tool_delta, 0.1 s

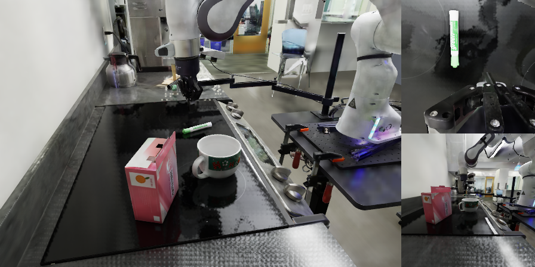R -30 319 761, 7 100 3, 51 -1 -86, 0. Camera 446, 0 48 88, 100 0 0

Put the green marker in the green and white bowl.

R498477506501509500540
